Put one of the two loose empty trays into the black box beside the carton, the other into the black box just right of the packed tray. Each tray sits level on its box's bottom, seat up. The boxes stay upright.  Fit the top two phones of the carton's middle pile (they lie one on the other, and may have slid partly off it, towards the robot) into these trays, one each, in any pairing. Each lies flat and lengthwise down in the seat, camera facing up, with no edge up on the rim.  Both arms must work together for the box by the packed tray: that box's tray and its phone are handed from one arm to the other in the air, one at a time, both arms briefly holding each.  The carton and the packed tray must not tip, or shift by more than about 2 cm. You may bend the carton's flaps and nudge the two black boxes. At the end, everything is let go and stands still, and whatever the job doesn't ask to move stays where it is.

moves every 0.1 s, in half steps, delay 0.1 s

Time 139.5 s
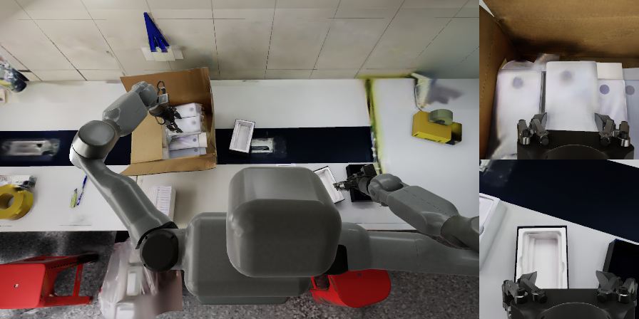C571 R620796327490594532593497536088e644652247 L436794394536593506515500401072e399676315

L508396494498508500490
L513398489498510500490
L517402481496510500490
L519402477496512500490
L528406470496514500490
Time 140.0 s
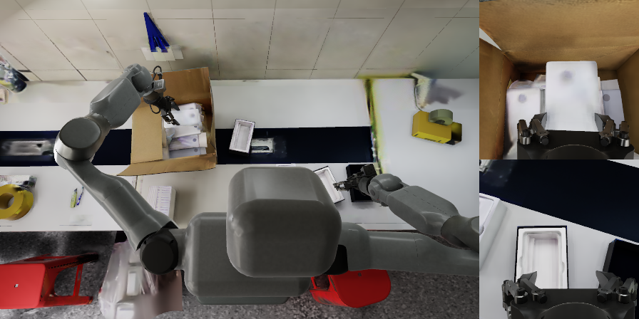C571 R620796327490594532593497536088e644652247 L439769391536593500507497400072e397663311

L532408466496514500490
L541416458494514500490
L545418457494516500490
L553424449494518500490
L555428445496518500490e515444483
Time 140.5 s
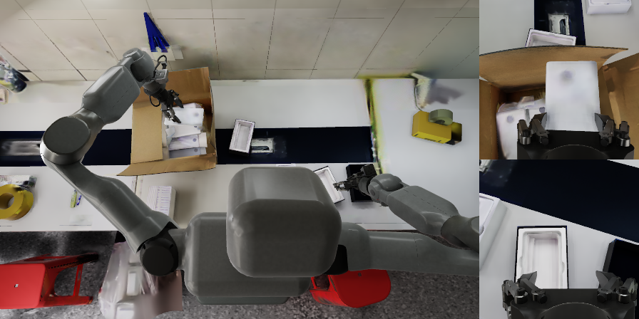C571 R620796327490594532593497536088e644652247 L448748381535593491495492400072e397653306

L536460466498510500490e513460489
L509488486
L496506496
hold
hold
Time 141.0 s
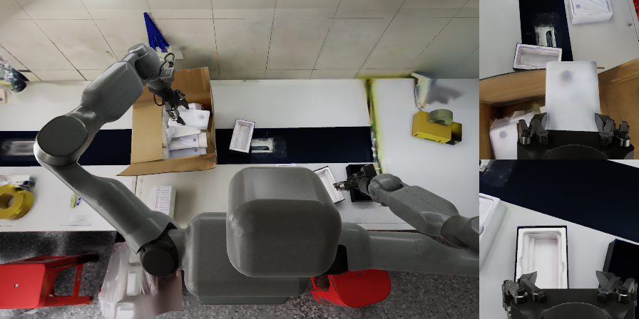C571 R620796327490594532593497536088e644652247 L454741375534593488489491401072e400646305

hold
L512502501500504506490e512496509
L546504509505512516490e538488530
L597506518510522529490e577478555
L643510516518532535490e610476571
L672516508524540537490e630480572
L683518495526542536490e638488566
